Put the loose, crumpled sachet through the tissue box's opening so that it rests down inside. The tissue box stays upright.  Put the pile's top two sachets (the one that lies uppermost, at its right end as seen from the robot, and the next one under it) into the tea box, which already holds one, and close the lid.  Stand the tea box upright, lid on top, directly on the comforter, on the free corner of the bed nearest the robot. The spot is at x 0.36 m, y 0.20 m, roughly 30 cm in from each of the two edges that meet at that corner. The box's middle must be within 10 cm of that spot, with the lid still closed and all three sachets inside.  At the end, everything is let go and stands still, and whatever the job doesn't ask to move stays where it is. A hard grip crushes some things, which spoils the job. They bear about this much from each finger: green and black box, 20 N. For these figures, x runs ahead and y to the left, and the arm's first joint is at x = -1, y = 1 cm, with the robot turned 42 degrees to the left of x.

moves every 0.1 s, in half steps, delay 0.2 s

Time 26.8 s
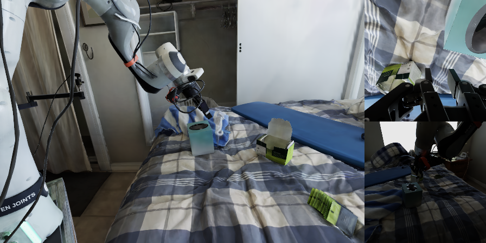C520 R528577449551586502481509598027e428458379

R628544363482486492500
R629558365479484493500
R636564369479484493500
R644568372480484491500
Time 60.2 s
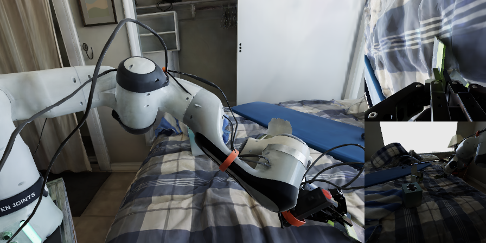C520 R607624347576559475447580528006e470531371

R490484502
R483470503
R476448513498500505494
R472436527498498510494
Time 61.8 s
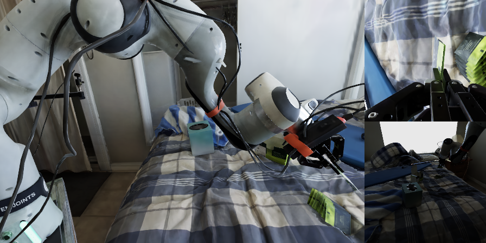C520 R605591365563576482425565514006e468490354

R429480608499444530494
R422478638500430533494
R418484671501422536494
R420488686500420533494
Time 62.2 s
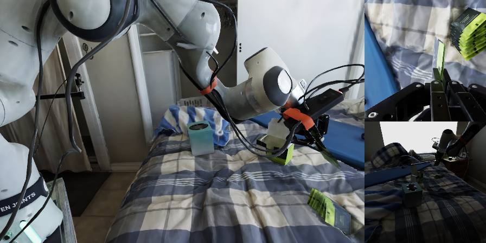C520 R600581380556583497417556493006e465482347

R427510680501430522494
R441532673501442512494
R456558660504452506494
R467574650502460505494
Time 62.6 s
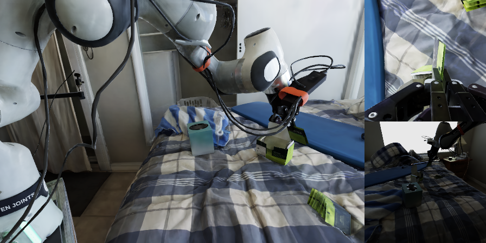C520 R591575405543589516420546460006e464481343

R481570619503470503494
R490562594501478503494
R497548560501488503494
R501536536
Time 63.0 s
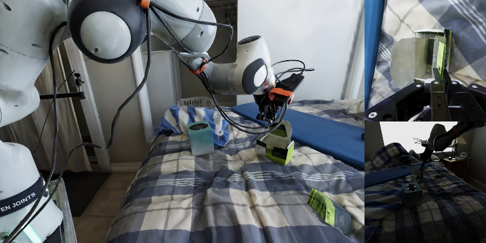C520 R585579425538589526430546445006e467486346

R503530521
R501528518
R496528518
R494528517
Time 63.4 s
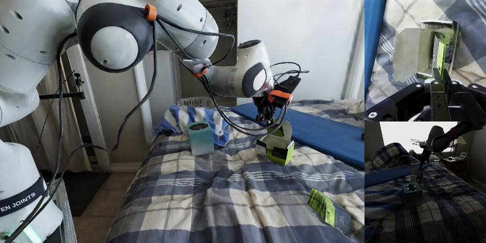C520 R585581429537588528433547442006e468489348

R496520514
R502510505
R503502497
R502496495
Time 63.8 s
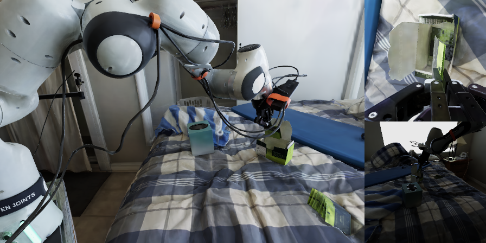C520 R584585431535589529433545442006e469492349

R501496494
R498496495
R497498497
R497498497
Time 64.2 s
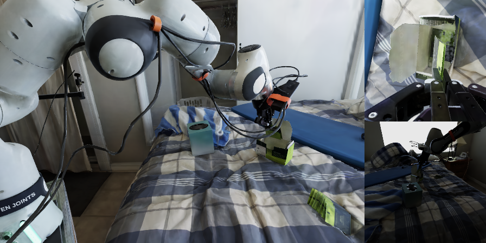C520 R585585431536589528432545442006e469492349

R497498497
R497498497
R497498497
R497498497
R498510499502498501494
R502522501503494503494
R508544506505492504494
R518564515506490505494
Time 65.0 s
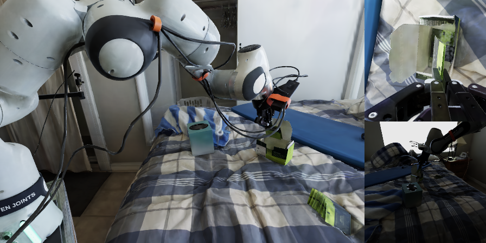C520 R585585431536589528432545442006e470493349

R527576528507490503494
R535582538508492501494
R538580546508494501494
R541580549506494501494
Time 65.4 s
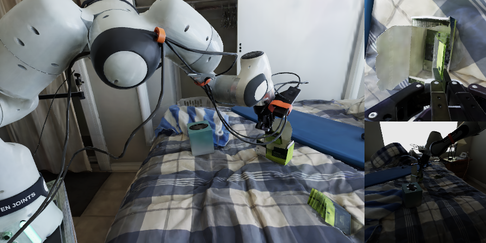C520 R586592431533590528432544441006e471498350

R540568542505496498494
R537556534505496498494
R531538523505496498494
R525524512
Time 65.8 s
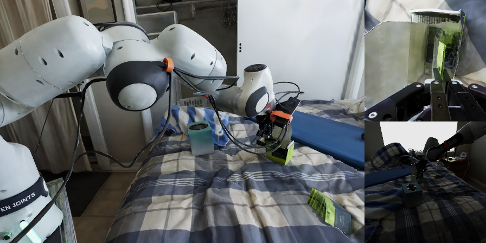C520 R589602436532590530432544441006e473509355

R519512506503498499514
R515508507504498500513
R509506509504496500513
R507508510
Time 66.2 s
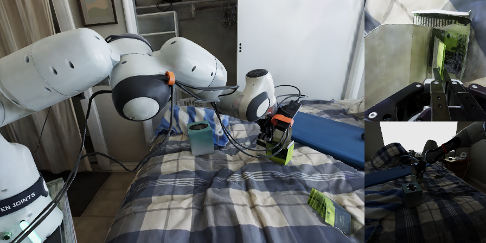C520 R591605437533590530433545441011e474514357

R505510509
R503508508
R502504505
hold
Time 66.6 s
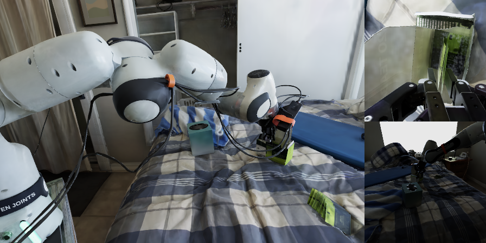C520 R592605438532589531434545440019e474516358

hold
R498496499
hold
hold
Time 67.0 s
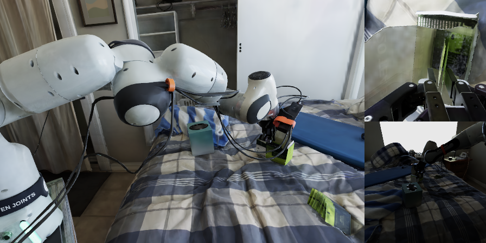C520 R593606438532589533434546441019e474518358

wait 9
R496500500
R496500500
hold
hold
R498496499
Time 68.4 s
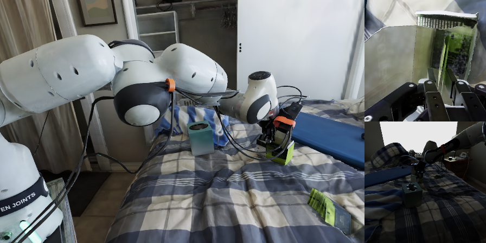C520 R592606438532589533434546441019e474517358

R500496500
hold
hold
hold
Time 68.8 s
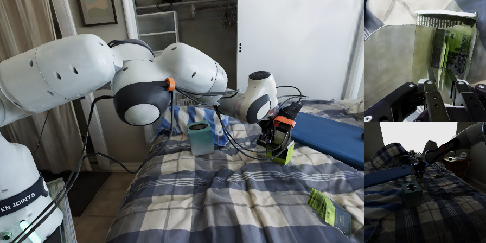C520 R592606438532589533434546440019e474517358

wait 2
R496488494
R492474490
R484464491503516503515
R478456495506530505515
R474462504515558511512
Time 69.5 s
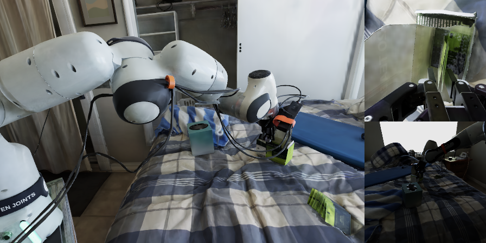C520 R592605438532589533433545441021e474515357

R472470509519582515500
R469482515522598519500
R468486523526606521500
R472488529529606518500
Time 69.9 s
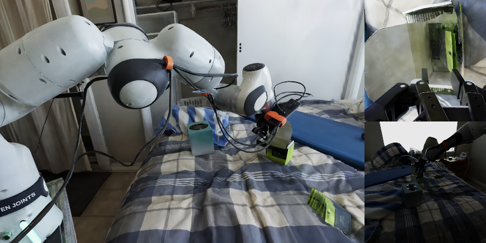C520 R588600438534589530416543466035e472507357

R476486529534604513500
R480488524535604509500
R481490522539604507500
R480492524539602507500
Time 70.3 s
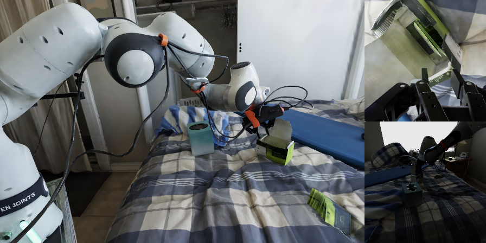C520 R583599441538590523408534520035e469500365

R479492528540600505500
R484490526528570502500
R490488522518540499500
R494490517510516498500
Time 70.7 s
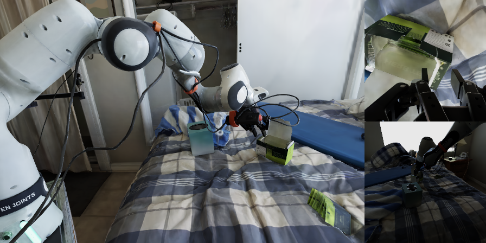C520 R580600443544588518430521568035e465496372

R499492513506506496500
R501494513
R497496516
R496496518
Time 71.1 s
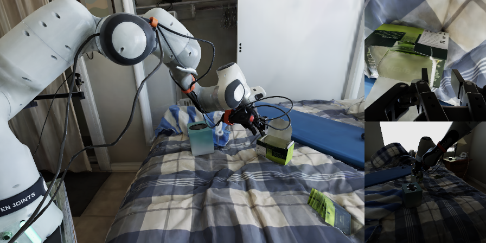C520 R580599443546588516439517577035e463494375

R495498515
R498498510
R500498504
hold
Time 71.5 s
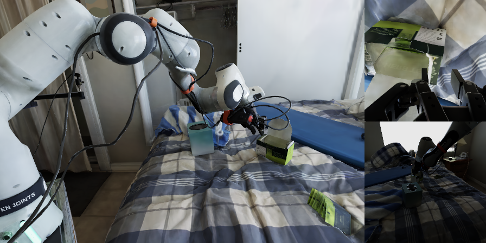C520 R579598446547587517439517578035e463494376

hold
hold
hold
hold
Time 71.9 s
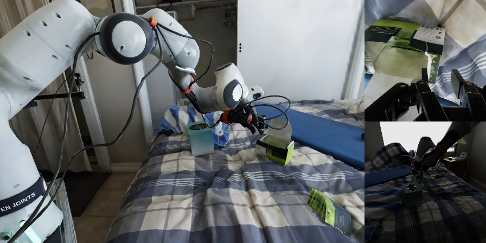C520 R579598446547587517439518577035e463494376

hold
R505510502
R512518503
R522536505
R533554510
R544568514
R552576517
R552570517
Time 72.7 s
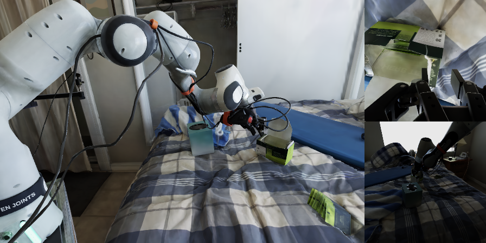C520 R580601446547587517440517578035e463497376

R547560517
R536540517
R528524515
R520514514500496500487
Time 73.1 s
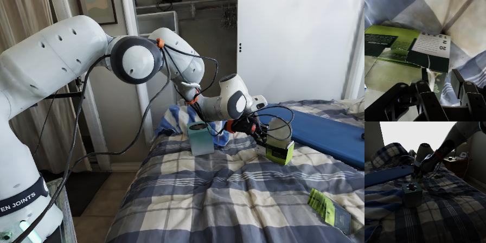C520 R584609446547586517440517578035e466506378

R515510511500496500487
R512510508499496502490
R510512507
R513510506
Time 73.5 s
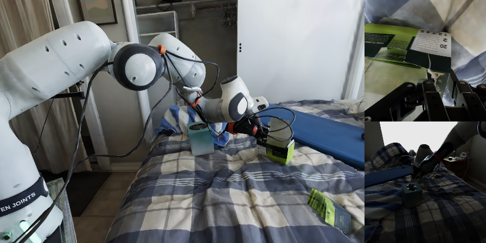C520 R586610447548586518440518578022e466510378

R515500505
R518492504
R514486502
R508488501
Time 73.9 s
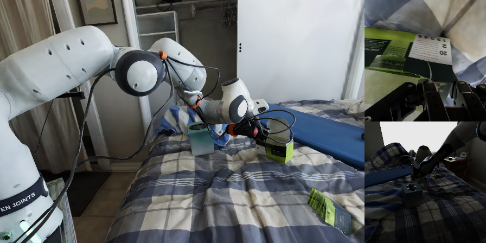C520 R586613448546587518438517577022e467513378

R502492501
R497496501
R496498500
hold
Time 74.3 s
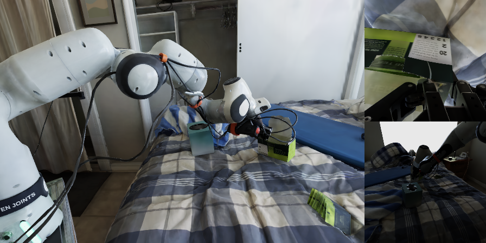C520 R588612448547586518439517577022e467514378

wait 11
R499496497
R499488497
R501478498
R498468495
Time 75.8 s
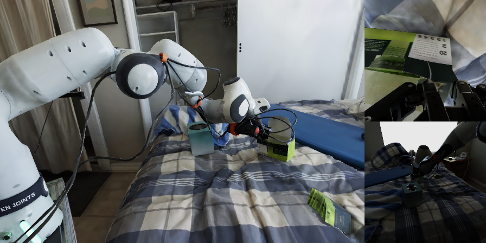C520 R587612448547587518438517577022e467514378

R494460493
R489448486
R482438481
R481442478
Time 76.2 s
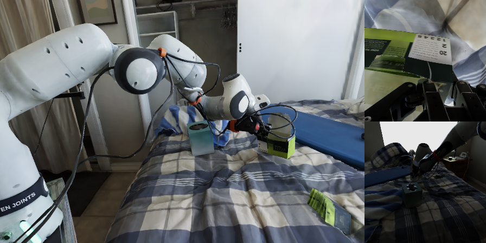C520 R587607449547586518438517577022e466510377

R481450478
R484470482
R489488486
R493498492
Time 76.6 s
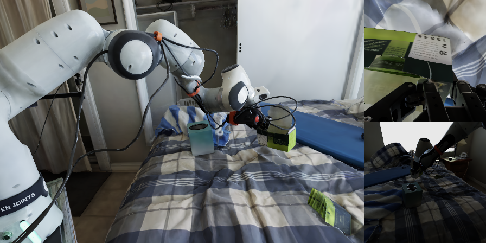C520 R586599447547586518438518576022e465502376

R496504494
hold
hold
R504498500
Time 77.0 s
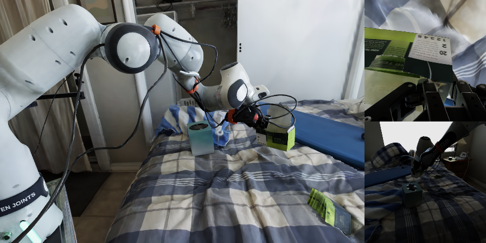C520 R584598446546587517438518576022e464499376

R504496502
R503496503
R501498503
hold
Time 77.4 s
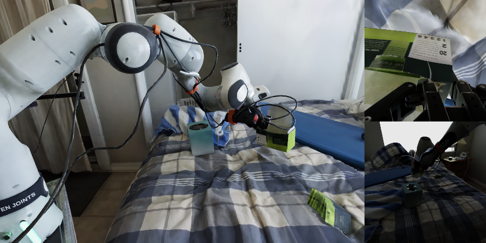C520 R584598445546587518439517577022e465499375

hold
hold
hold
R494500495500506500500
